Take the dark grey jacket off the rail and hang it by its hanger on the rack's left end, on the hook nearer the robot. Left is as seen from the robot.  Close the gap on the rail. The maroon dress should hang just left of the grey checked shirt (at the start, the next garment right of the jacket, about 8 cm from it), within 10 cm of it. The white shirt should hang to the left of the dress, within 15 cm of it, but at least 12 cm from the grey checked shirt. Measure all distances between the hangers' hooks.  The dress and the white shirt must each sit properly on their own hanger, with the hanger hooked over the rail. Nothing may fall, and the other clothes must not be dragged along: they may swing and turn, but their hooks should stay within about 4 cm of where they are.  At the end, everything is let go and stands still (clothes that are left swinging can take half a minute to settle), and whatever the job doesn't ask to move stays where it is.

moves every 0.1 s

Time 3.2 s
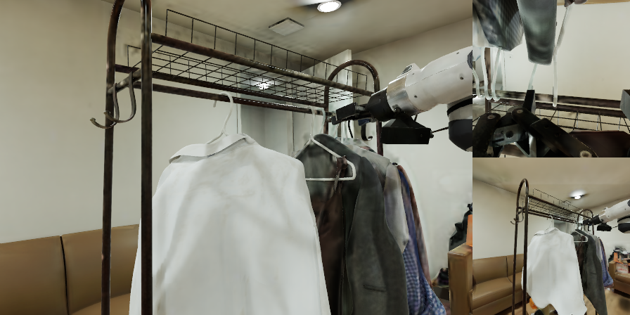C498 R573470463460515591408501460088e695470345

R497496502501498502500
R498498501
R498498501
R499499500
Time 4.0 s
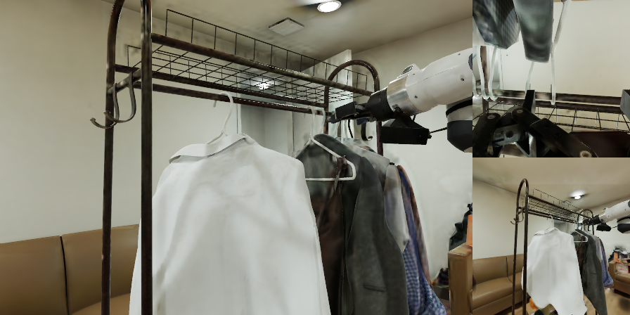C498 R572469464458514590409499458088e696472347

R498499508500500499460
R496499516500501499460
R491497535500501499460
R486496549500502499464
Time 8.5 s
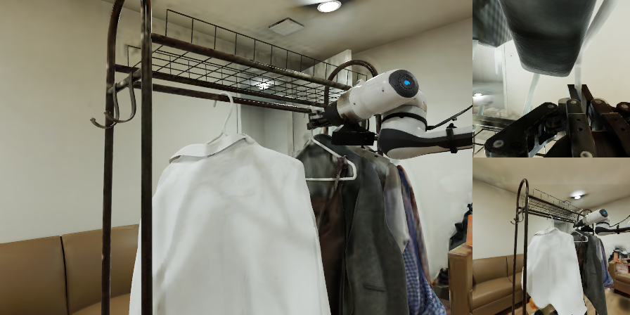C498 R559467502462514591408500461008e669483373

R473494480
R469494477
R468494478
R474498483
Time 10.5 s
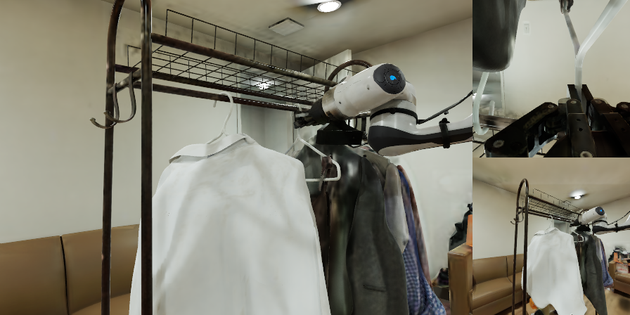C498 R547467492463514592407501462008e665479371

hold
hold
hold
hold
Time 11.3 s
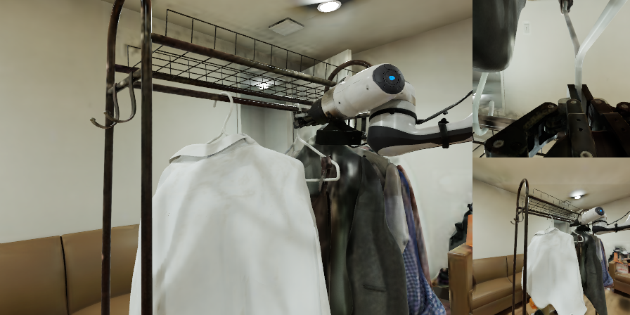C498 R547467493463514592407501462008e665479371

hold
hold
hold
hold
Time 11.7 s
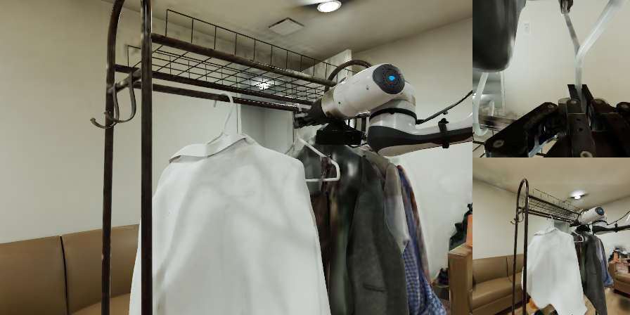C498 R547467493463514592407500462008e665479371

hold
R500500500500499500532
R500500500500499500532
R500500500500499500531
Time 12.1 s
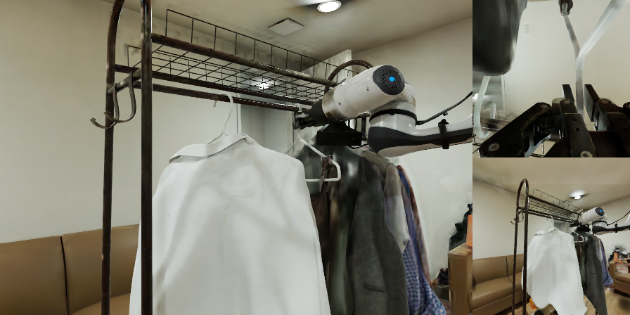C498 R547468493463515592407500462023e665480371

R499498498500499500522
R498495497501499500512
R498494497
R499495497
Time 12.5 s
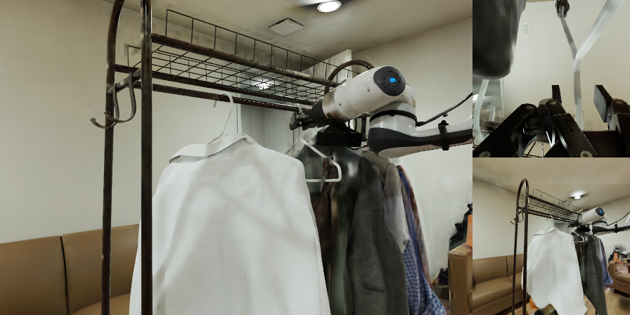C498 R547468493462515591408500462040e665480372

R500495498
R500496498
R501498499
hold
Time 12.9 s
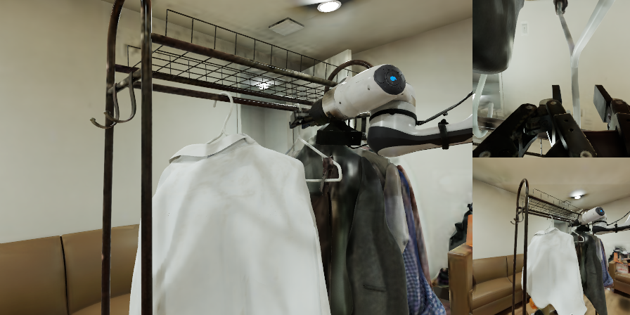C498 R547467493462514591408500461039e665480371

hold
hold
R504500492
R507500484
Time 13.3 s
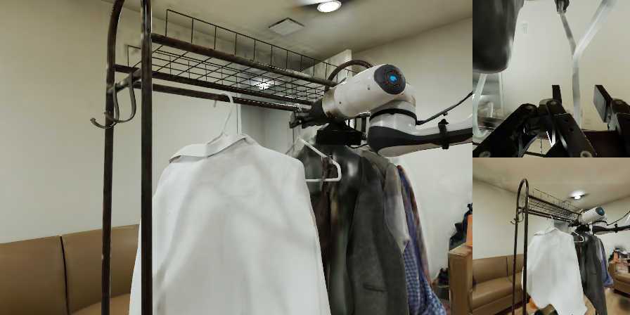C498 R547467493461514591408500461039e666479371

R517501471
R527503460
R542506478498502504500
R552510499496503507500
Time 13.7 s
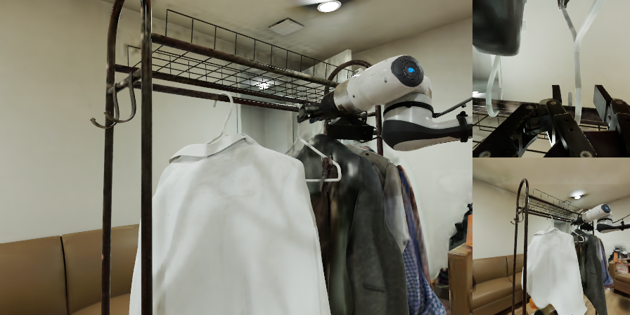C498 R553464486461513591408499461039e673477367

R556513522494503510500
R555513534493501512500
R541512538493500512500
R529510541494499511500
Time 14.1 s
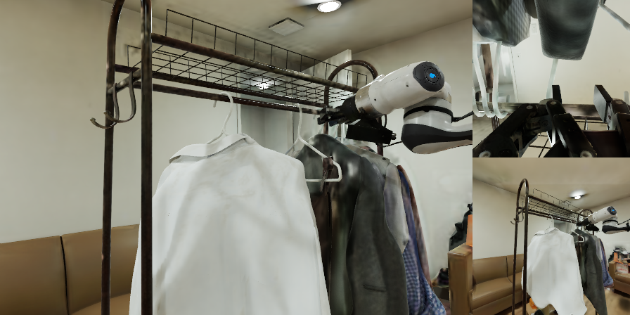C498 R570465496463513592407489464039e679478366

R509509540496498508500
R493507540497498505500
R483506536498498503500
R479505533498498503500
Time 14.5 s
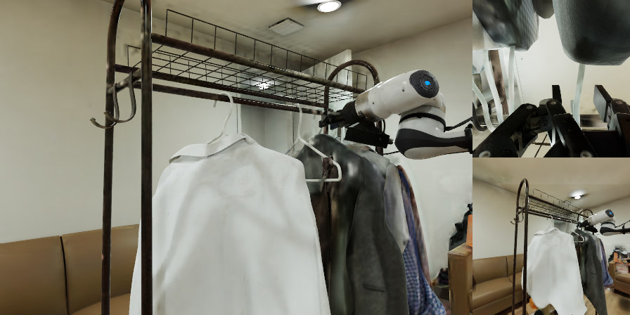C498 R572466506463513592408485465039e677484372

R483504523498498502500
R490503516498498502500
R496503510
R499503507
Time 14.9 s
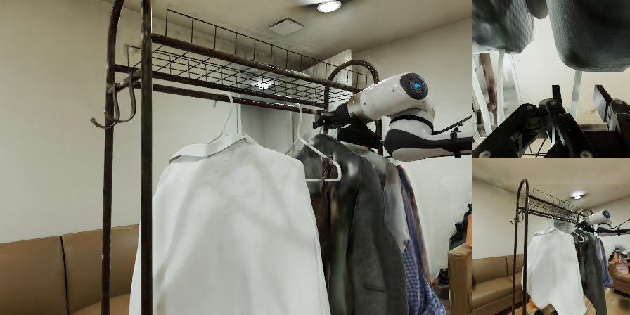C498 R569466510462514591408484464039e673487376

R499503504
R497504503
R496504502
R496503502
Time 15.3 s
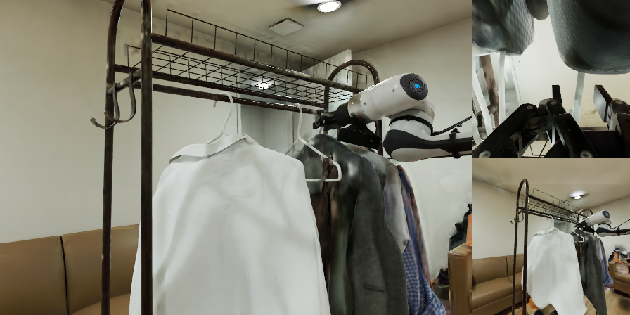C498 R569467510461514591408483464039e672488376

R498502501
hold
hold
hold
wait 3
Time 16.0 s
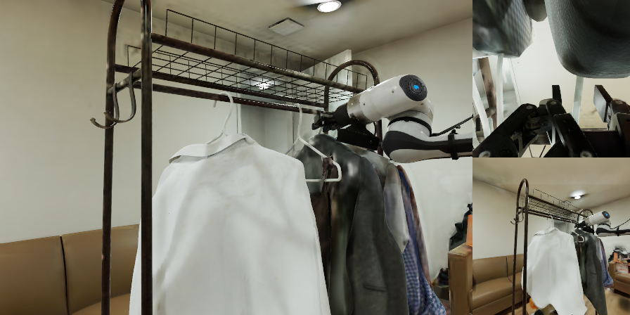C498 R568467511460514591409482463039e672489377

R500499499500500500461
R500499499500500500461
R500499499500500500464
R500500499500500500473
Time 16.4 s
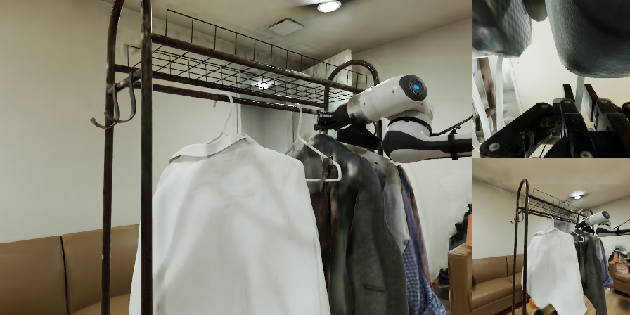C498 R568467511460514591409482463017e672489377

R500500499500500499483
R500500499500500499493
R500495498500500499493
R501489496500501500493
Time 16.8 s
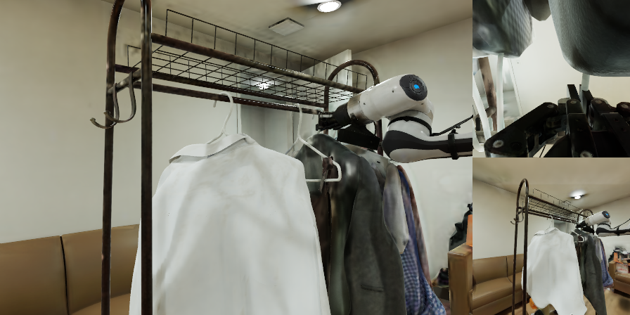C498 R568467511460515591409483463008e672489377

R502482494502501500493
R503474492503501501493
R505469488505501501493
R507464485507501502493
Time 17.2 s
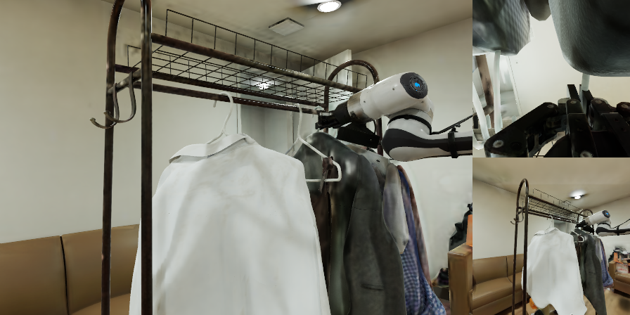C498 R568465510459514590409482462008e672488377

R511468480506501501493
R513474476505502501493
R515482472504502501493
R515487470503502501493
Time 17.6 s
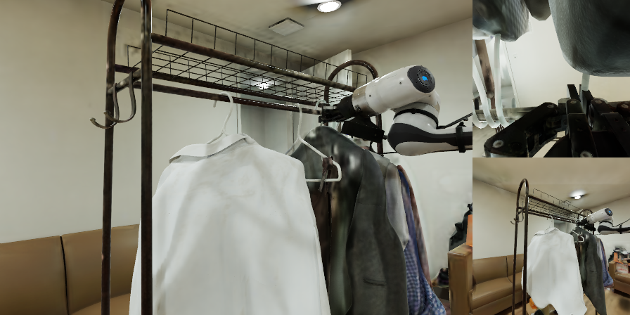C498 R570461506459512590409483461008e676486374

R515494468501502500493
R515498466500502500493
R514501469499502499493
R513502472498502499493
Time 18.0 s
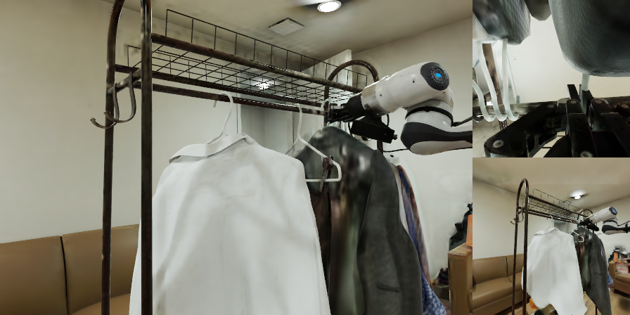C498 R573463500459513590410483461008e681483369

R510498479
R507495485
R505491490501503501493
R504489492501503502493
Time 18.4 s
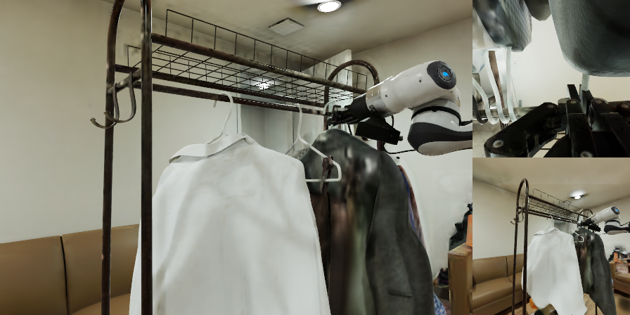C498 R574465496458516590409484461008e684481366

R504488494501503502493
R505487494501503502493
R505488495501503501493
R505492497501503500493
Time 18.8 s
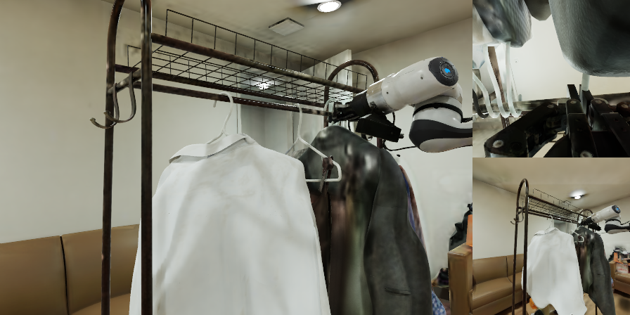C498 R575463495459515590409483462008e684480365

R503496499
hold
hold
R500501502
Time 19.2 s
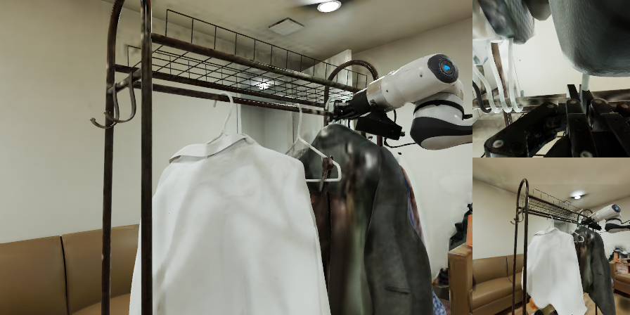C498 R575462494461515591408483464008e684478364

R500501502
hold
hold
hold
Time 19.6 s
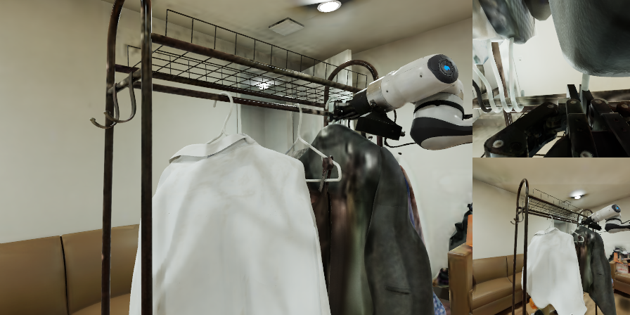C498 R576462494461514591408484464008e684478364

hold
hold
hold
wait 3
R498499500
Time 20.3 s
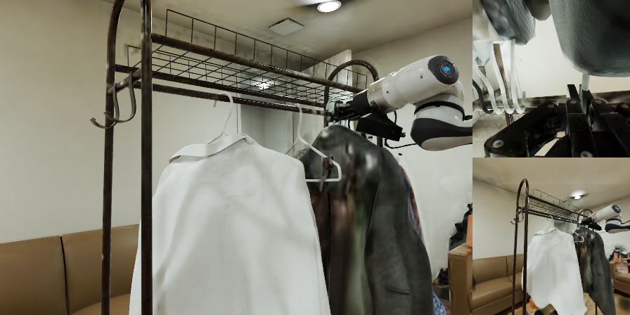C498 R576462495461515591408483464008e685478364

R498499500
R497499499
R499499494
R501499489
R505499477500501501493
R510499466500502501493
R517501451500504500493
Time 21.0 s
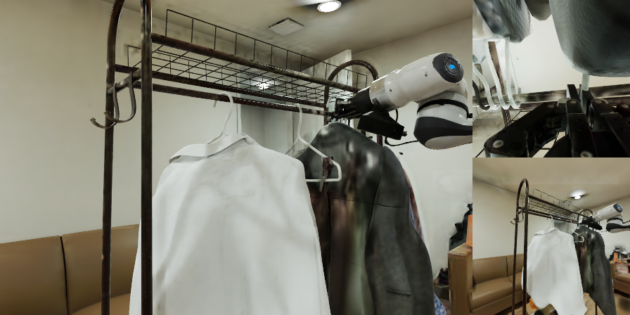C498 R575461491460513591409482462008e686478362

R522504441499506499493
R526508430499509498493
R527513423499510497493
R526517416499512497493
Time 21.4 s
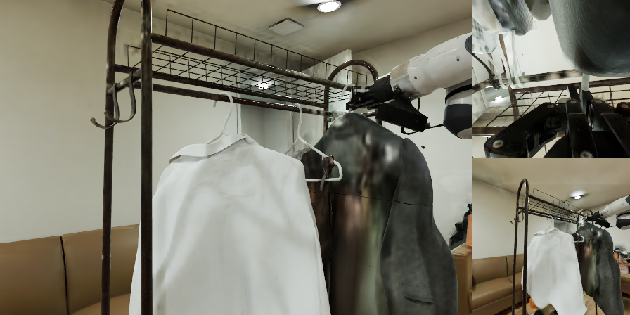C498 R581457470464511592408481466008e697473347

R526520413498513497493
R526522410498514497493
R526522407497514497493
R525522405497514498493
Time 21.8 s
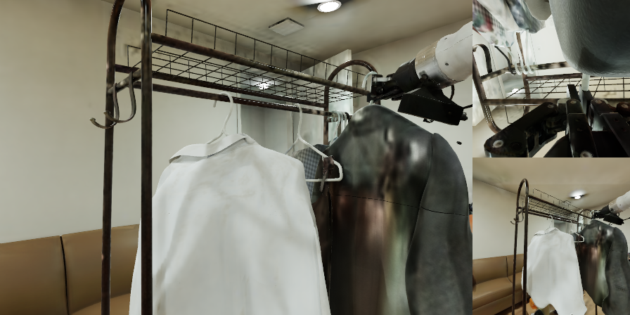C498 R586457444475511596404482477008e704470328

R524522405497515499493
R521522405497516499493
R519522406497516499493
R514523408497517499493
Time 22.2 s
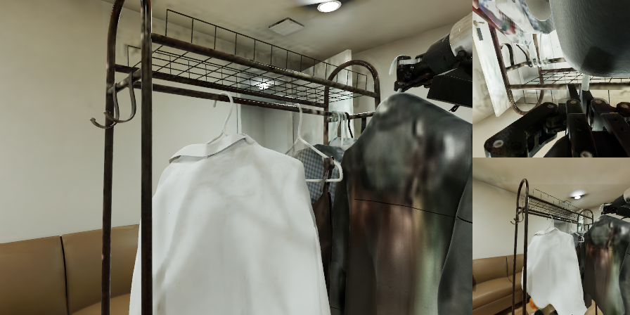C498 R588458414487512598402481489008e709471317

R510523411498518498493
R504525415498518498493
R499525417498519497493
R490525420498518497493
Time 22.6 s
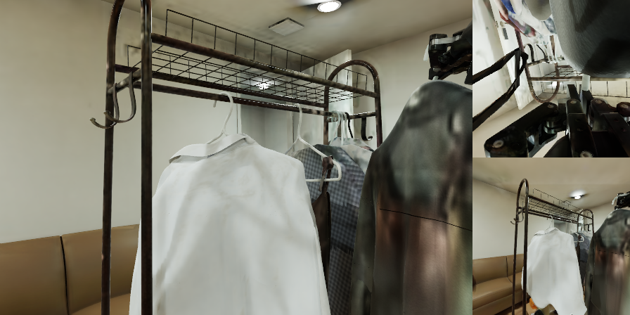C498 R588460385500513599402480503008e706469310

R483524422498518497493
R474522424498517497493
R468520426498516497493
R461520428498513496493
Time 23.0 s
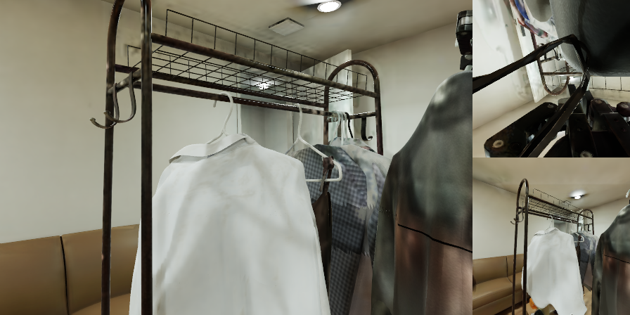C498 R581464358510511599403479512008e692461305

R456521430497511496493
R449522435496506496493
R444522438496502496493
R440522451497494496493
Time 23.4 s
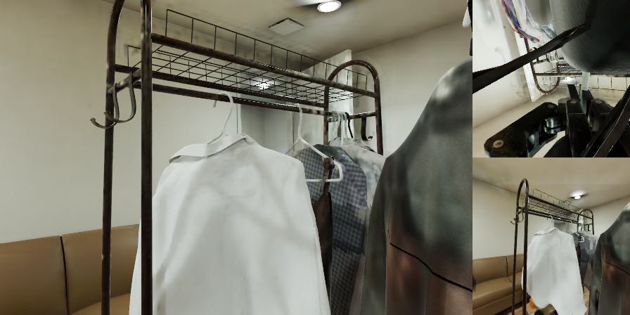C498 R565467335507512599403479509008e674454302

R440521461497488496493
R442520477498482496493
R442517488499477497493
R444515498501475497493
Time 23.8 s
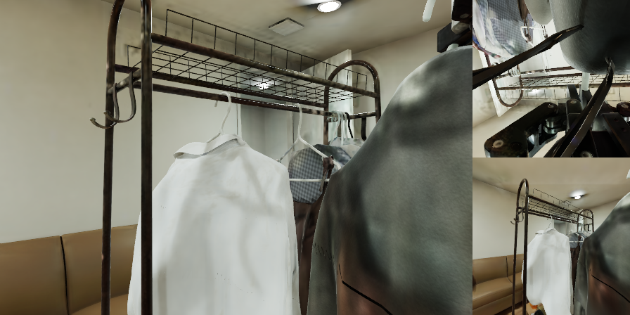C498 R546472321484515598403479487008e666453303

R448515505502474496493
R452517510503474495493
R456517512503474495493
R456518512503474495493
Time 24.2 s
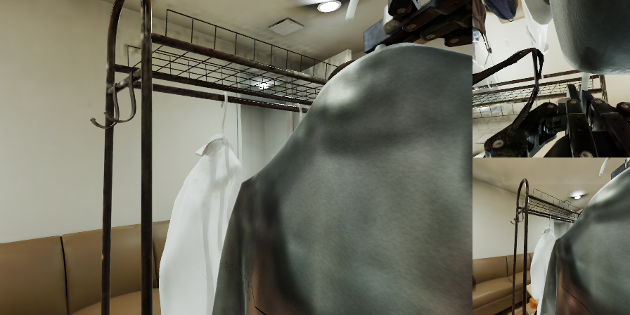C498 R527474317455514588412478458008e667452305

R455518512503475495493
R448520515503477495493
R442522518503478495493
R432524527503482495493
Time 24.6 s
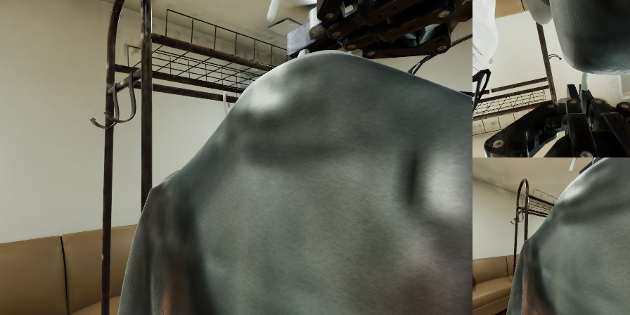C498 R512475315434512574426479436008e667452308

R423526535502486496493
R416525546501492497493
R410524555500497497493
R409520564
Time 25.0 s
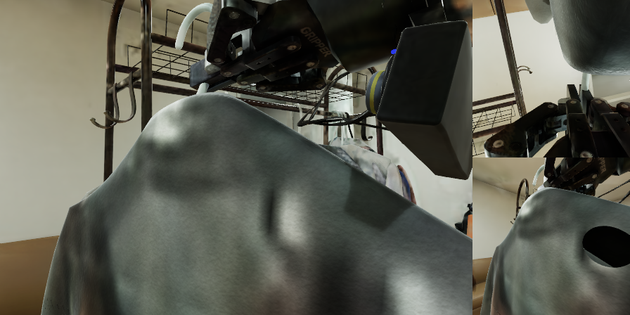C498 R488480322423513562437483425008e651452309

R410516570499504498493
R414512577499506499493
R417510581500508499493
R422509587501509499493
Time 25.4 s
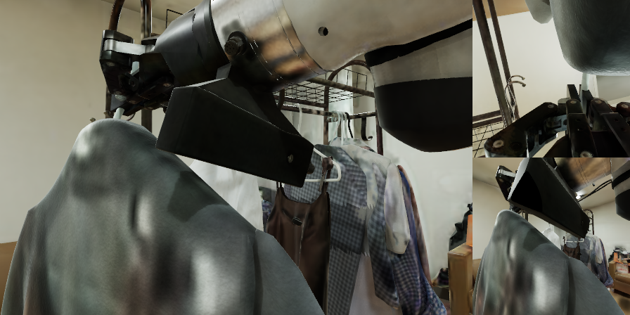C498 R465481338424513564435481427008e629456310

R426509591501510498493
R433510594501511497493
R439511595501511497493
R448510591501510498493
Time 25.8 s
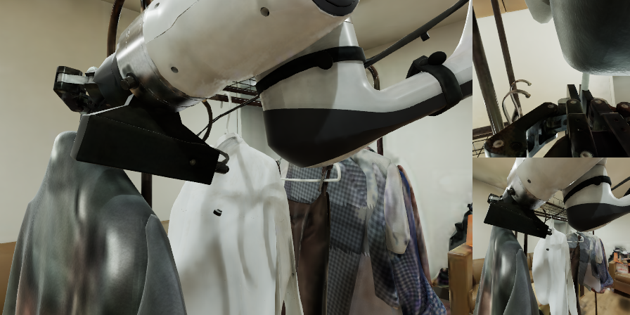C498 R448481359430513570428481433008e610466314

R455511587501510498493
R464510577501509498493
R471510569501508498493
R478510557500506498493
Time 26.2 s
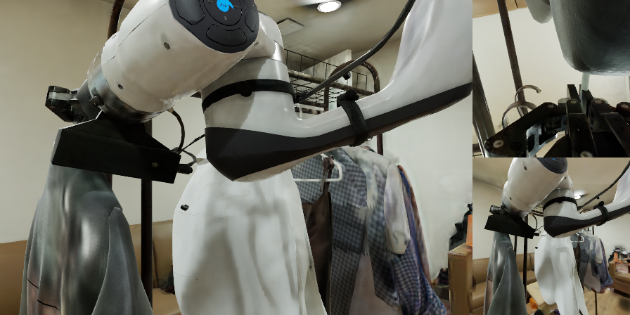C498 R438481375435513575424482438008e597478319

R484510549500505498493
R490511539500504498493
R495512532500503498493
R498513527500503497493
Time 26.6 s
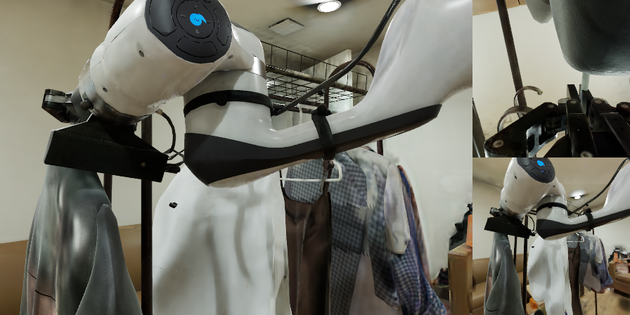C498 R434480380436512576423481439008e592484321

R501514525499503497493
R502514525499503497493
R503515525499503497493
R503514523499503497493
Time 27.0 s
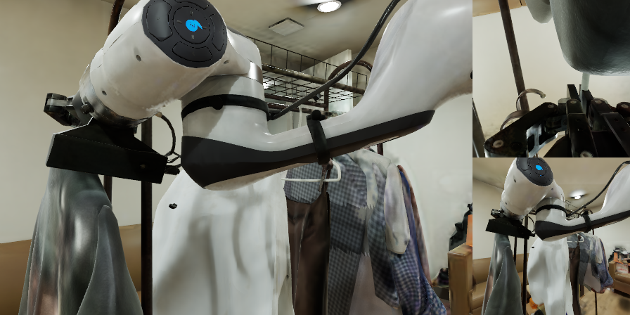C498 R434482383437513577422482440008e590486322

R502510516500502498493
R501505507
hold
R500498496
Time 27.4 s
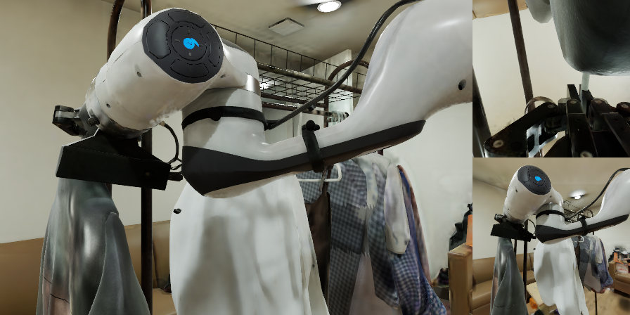C498 R434484387439514578421483441008e590488324

R500497496
R501498497
R501500497
R501501498
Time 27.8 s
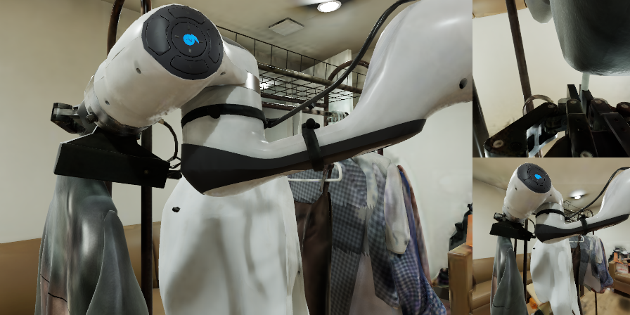C498 R434484386438514578421483441008e590488323

hold
hold
R502501501
R502501501
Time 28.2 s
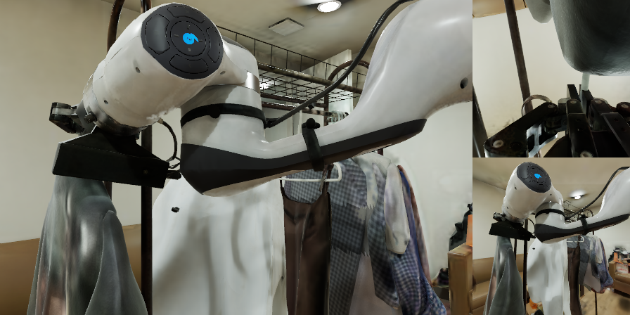C498 R434484386438514577422483440008e590488323

R502501501
R502501501
R502501501
R502501501
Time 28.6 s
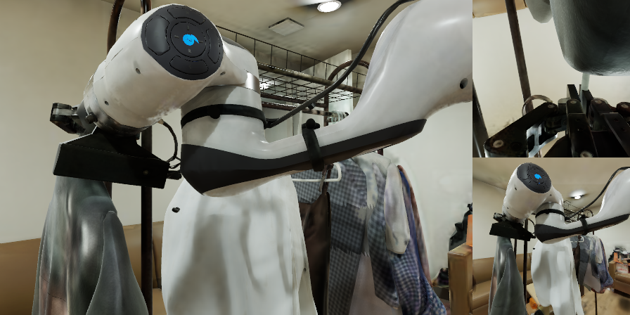C498 R434484386438514578421483441008e590488323

hold
hold
hold
R501499499
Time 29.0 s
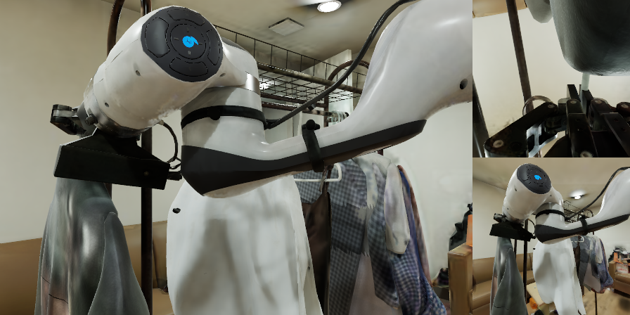C498 R434484386439514578421483441008e590488323

R501499499
R502499500
hold
hold
